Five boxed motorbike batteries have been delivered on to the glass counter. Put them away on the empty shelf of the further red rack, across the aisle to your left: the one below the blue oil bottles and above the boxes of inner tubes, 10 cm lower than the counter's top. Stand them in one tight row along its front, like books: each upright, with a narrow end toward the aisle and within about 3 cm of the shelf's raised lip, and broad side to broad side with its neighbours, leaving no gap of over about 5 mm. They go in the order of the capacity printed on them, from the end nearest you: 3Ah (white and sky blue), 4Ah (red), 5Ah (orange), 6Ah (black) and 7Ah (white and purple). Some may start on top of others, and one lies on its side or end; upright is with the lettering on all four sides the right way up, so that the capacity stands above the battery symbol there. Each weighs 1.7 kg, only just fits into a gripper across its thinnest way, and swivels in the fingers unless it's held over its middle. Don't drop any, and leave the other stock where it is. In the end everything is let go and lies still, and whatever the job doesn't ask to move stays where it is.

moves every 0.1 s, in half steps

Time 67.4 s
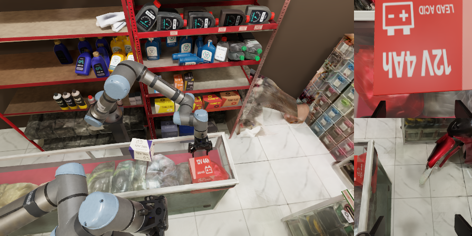C552 R492682282546589503510499400087 L536771388505594467401500487088

L473456524522478504500
L459456520537462507500
L423444516555444516500
L394432513567432522500
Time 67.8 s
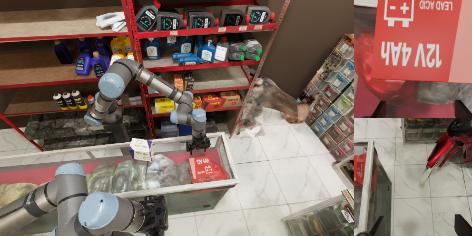C552 R492682282546589503510499400087 L533767391505597477403499477088

L361422512573424529500
L336416512575420534500
L317418511574420540500
L305422512569420545500
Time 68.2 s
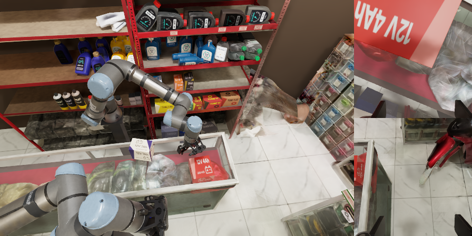C552 R492682282546589503510499400087 L516758392493600506415498447088

L298430513564422551500
L294440511560422556500
L294452511555422565500
L297466510550420571500
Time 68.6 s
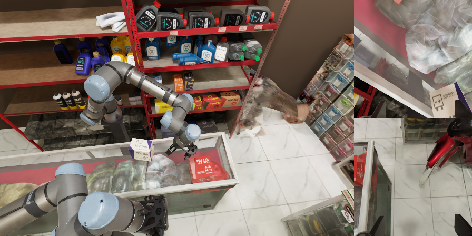C552 R492682282546589503510499400087 L488750394462589526441498419088

L318476507544420575500
L337482505537420576500
L376490504528432565500
L408494502520442554500
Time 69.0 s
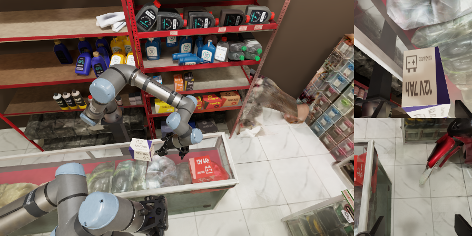C552 R492682282546589503510499400087 L468748394430569520470498404088

L442498501513462537500
L464500500508476524500
L482500500505488513500
L491500500503494508500
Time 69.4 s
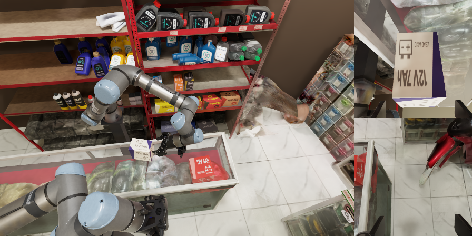C552 R492682282546589503510499400087 L463748394420558514483499401088

L495500502
hold
hold
hold
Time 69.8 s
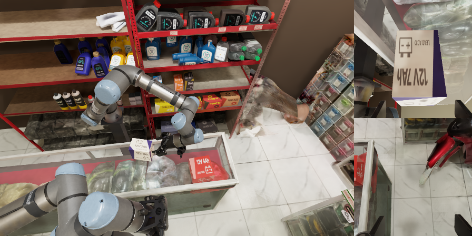C552 R492682282546589503510499400087 L462748394419557513484500401088

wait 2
L488508501
L476514504
L464520505
L457524506
L446524507
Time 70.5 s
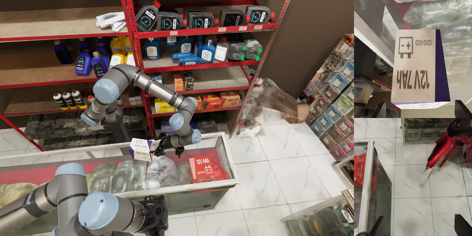C552 R492682282546589503510499400087 L459751395419557513484500401088

L438522508
L426520511
L414516512
L409516513
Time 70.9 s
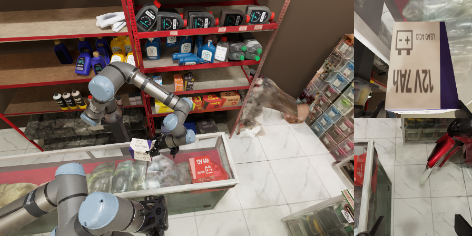C552 R492682282546589503510499400087 L452753396419557513484500401088

L404514514
L416512513
L429510510
L451506505
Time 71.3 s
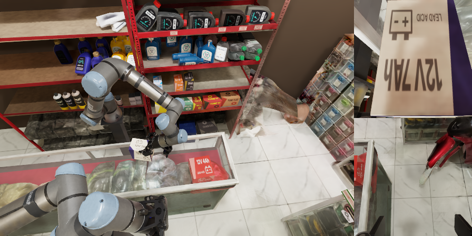C552 R492682282546589503510499400087 L441755398419557513484500401088

L468504502
L481502502500500500460
L488500501500500500460
L491500500500500500460
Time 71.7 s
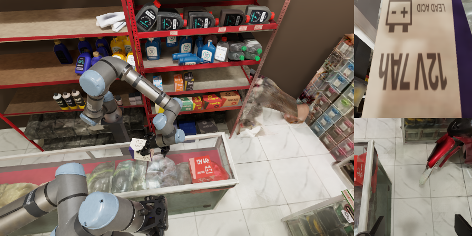C552 R492682282546589503510499400087 L438755399419557513484500401086

L494498499
L496500500501500498460
L498498499500500500460
L498498499500500500460
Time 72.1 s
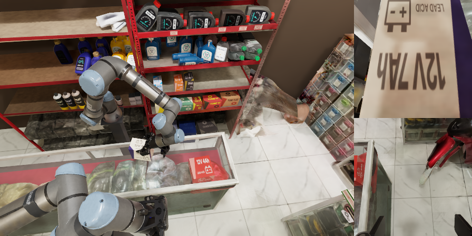C552 R492682282546589503510499400087 L438755399419557513484500401084

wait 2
L498484499
L498470499
L507466512
L515468523
L536472553498504499490
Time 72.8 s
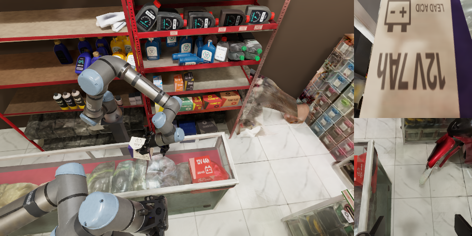C552 R492682282546589503510499400087 L438752399419557513484500401084

L554478582500508500490
L575480619500520500490
L594480650501532503490
L611482674501540503490
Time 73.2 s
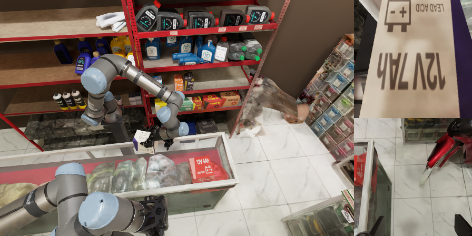C552 R492682282546589503510499400087 L444750409420557517479500402084

L623484691502544505490
L632488700502544505490
L635490706502544505490
L640492706503542504490
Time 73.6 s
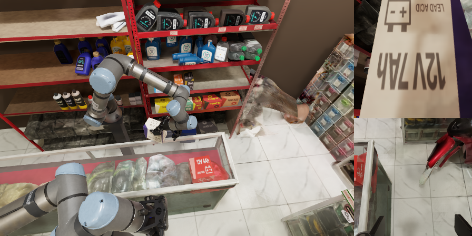C552 R492682282546589503510499400087 L461748435424555534460500409084

L642494707503542504490
L644498706503540504490
L648502703503540504490
L651506702503538504490
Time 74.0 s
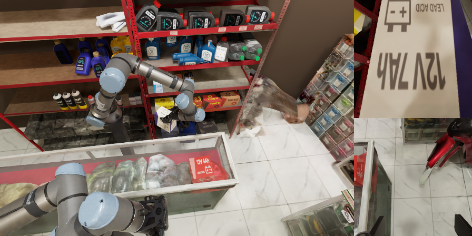C552 R492682282546589503510499400087 L478748459430554547445500417084

L654508700503538504490
L655512698503538504490
L659514695503538504490
L662518692503540504490
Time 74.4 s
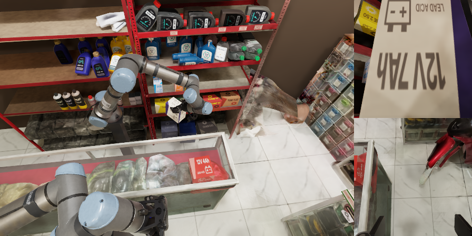C552 R492682282546589503510499400087 L496749482437552558432500427084

L663520691505540503490
L667524688505540503490
L667528686505540503490
L670532685505542503490
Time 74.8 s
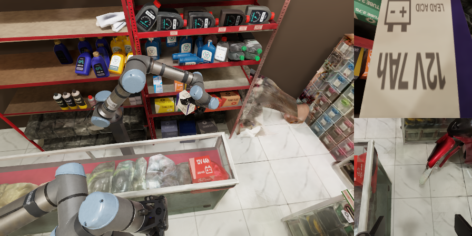C552 R492682282546589503510499400087 L515752504447551568421500439084

L671534683505544503490
L672538682505546503490
L672540682506548501490
L668544680506550501490
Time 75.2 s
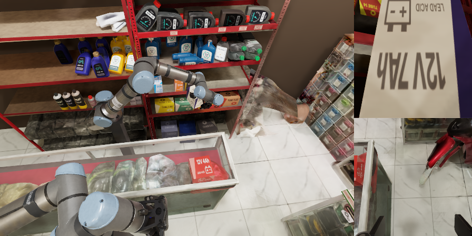C552 R492682282546589503510499400087 L533757523459550576412499453084

L664546680508554502490
L642544669508554502490
L622540660509554500490
L585532635509542500490
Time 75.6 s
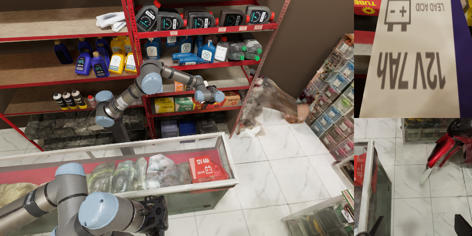C552 R492682282546589503510499400087 L555764545479548585403500477084

L556528614508532502490
L532516580506520501490
L517508553504512500490
L507502530503506499490
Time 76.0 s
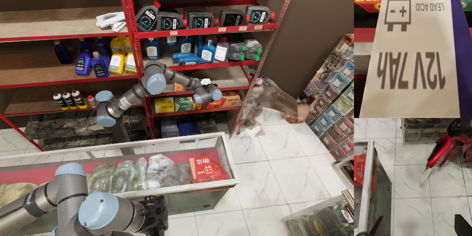C552 R492682282546589503510499400087 L560767555489546588401499487084

L503500517
L501498512
L500498509
L499498506
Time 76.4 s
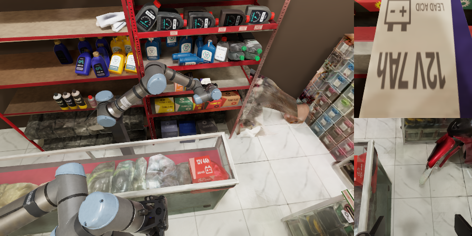C552 R492682282546589503510499400087 L560767557490546588401500488084

L500498504
hold
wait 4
L498500513
L498502528
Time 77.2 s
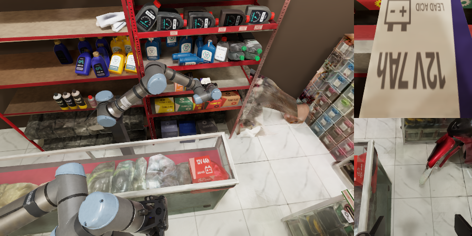C552 R492682282546589503510499400087 L560767558489546588401500488084

L493504559
L490506584
L486510611
L483510630
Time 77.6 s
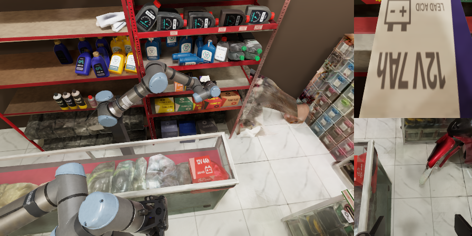C552 R492682282546589503510499400087 L559768567489546588401500488084

L483510641
L483508645
L484506639
L485504631
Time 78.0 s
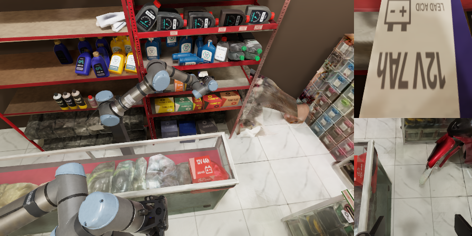C552 R492682282546589503510499400087 L557769583489546588401500488084

L487504609
L489502590
L493516565496500500490
L495528547492500498490
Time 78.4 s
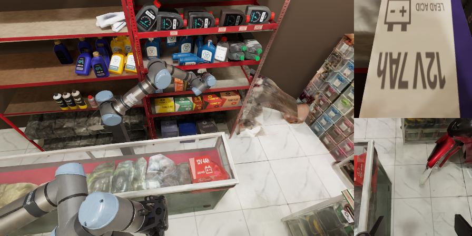C552 R492682282546589503510499400087 L555769595489546588401500488084

L498544532487500498490
L498554523486500497490
L498554517487500498490
L499552511492500498490
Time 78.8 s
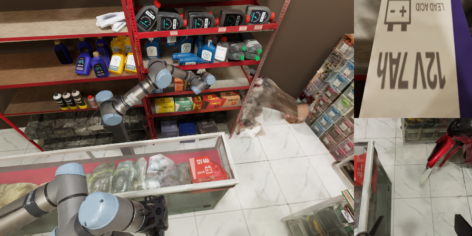C552 R492682282546589503510499400087 L555775598489550586401500488084

L501538507494500499514
L502524505
L500514504
L501506503
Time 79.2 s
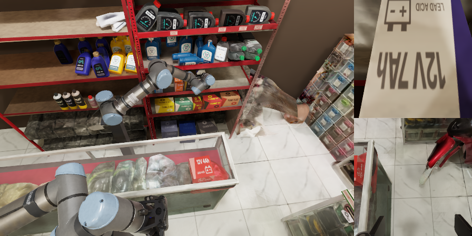C552 R492682282546589503510499400087 L555778599489552585401500487086

L501504503
L500506500
L501506498
L501506498
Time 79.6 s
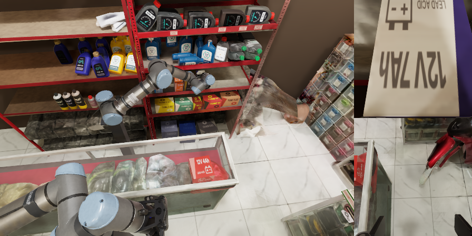C552 R492682282546589503510499400087 L555778599489552585401500488088

L499506497
L498504499
hold
hold
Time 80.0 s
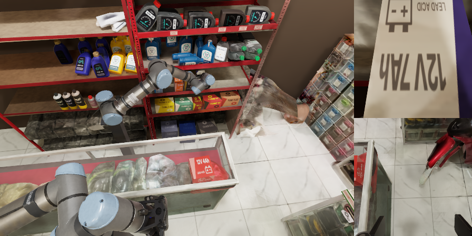C552 R492682282546589503510499400087 L555779599490552585401500488088

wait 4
L502484481
L506472461
L508460442
L511448427
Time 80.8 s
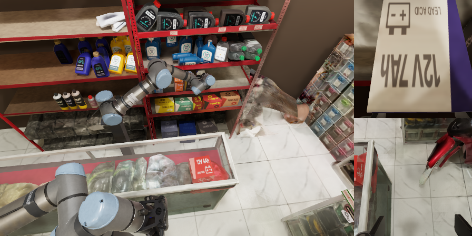C552 R492682282546589503510499400087 L555777596489552584401500487088

L507454417501512494500
L500464409501524489500
L490474375500544482500
L480482344499560475500
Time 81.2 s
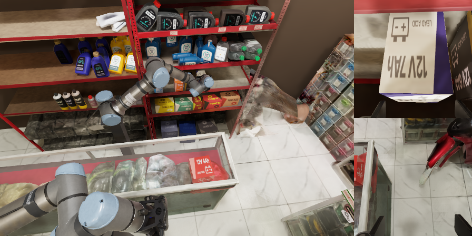C552 R492682282546589503510499400087 L555773585498553585400503496088

L470488310495568473500
L463490284494572471500
L458490266493570472500
L454492257493566474500
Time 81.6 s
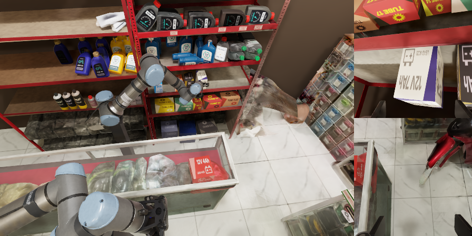C552 R492682282546589503510499400087 L551773561528553580404515524088

L452492252491562478500
L453492250490558480500
L451492249489556481500
L451492249489554481500
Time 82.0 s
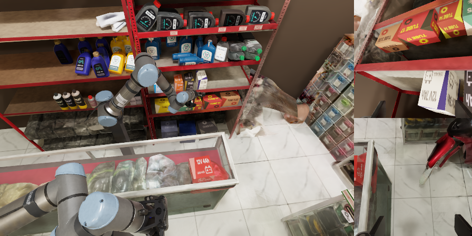C552 R492682282546589503510499400087 L545772531551553568414524546088

L452492247488552483500
L452492247488550483500
L452490247486548484500
L454490248485548486500
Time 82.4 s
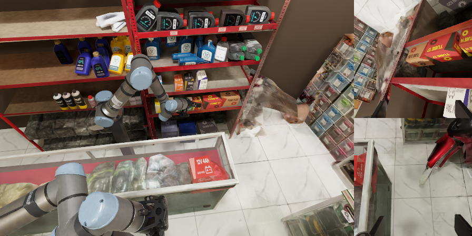C552 R492682282546589503510499400087 L540772502567552553427532561088

L454488248485548486500
L454488248484548488500
L454488246484548488500
L454486246483550489500
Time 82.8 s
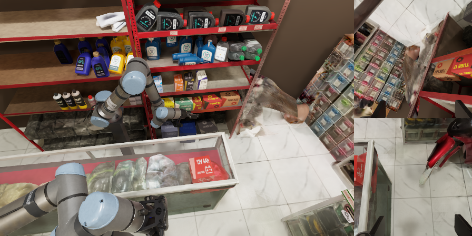C552 R492682282546589503510499400087 L534771472579551535442540571088

L454486246483552489500
L454486246480552490500
L454484246479556492500
L455484245478558491500
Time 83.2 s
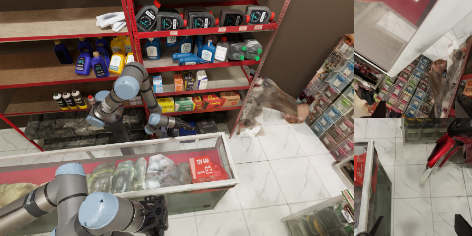C552 R492682282546589503510499400087 L529770442586549513460548579088

L458484253477558493500
L459486260477558493500
L467490297482544496500
L477494333487532498500
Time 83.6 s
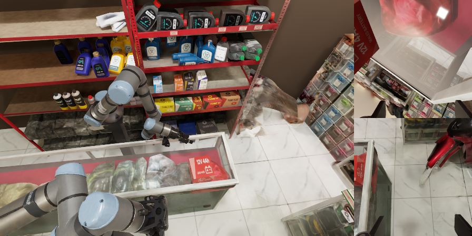C552 R492682282546589503510499400087 L525768414588547489480556581088

L484496386492518498500
L490498429496510500500
L495500460
L499500479
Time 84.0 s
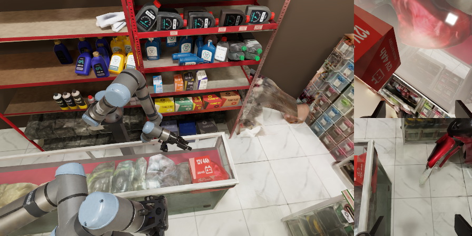C552 R492682282546589503510499400087 L523768403587547483485558580088

L499500488
L499500493
L500500496
hold
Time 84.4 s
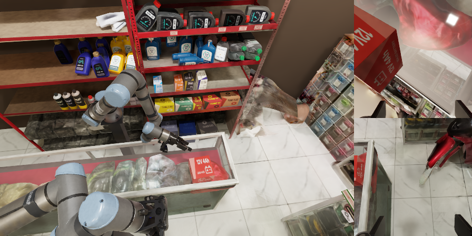C552 R492682282546589503510499400087 L523768402587547483485558580088

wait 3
L515506496504500502500
L530514493506500501500
L556526485511500501500
L576536477514500503500
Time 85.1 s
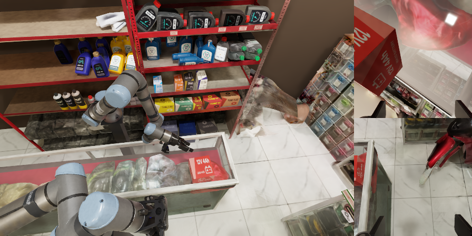C552 R492682282546589503510499400087 L527769401587547484485556581088

L579536474514500503500
L577534471514500503500
L563526471510500503500
L550518471506500501500
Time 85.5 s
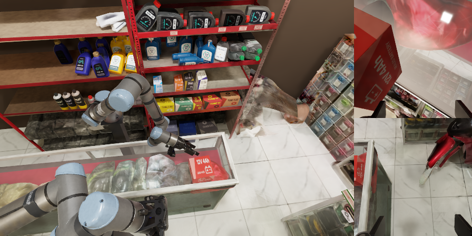C552 R492682282546589503510499400087 L536773398586549486484551584088

L534512476504506500500
L522508482502510501500
L514500485498512499500
L509492486494512499500
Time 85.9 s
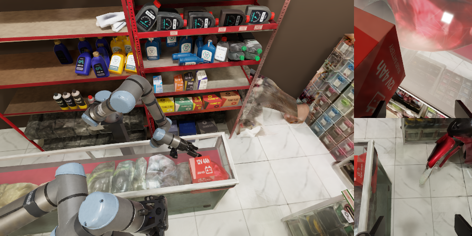C552 R492682282546589503510499400087 L539774395585549484487550585087

L505484485487508498500
L504478482484506497500
L502472479479504497500
L502466477478502496500
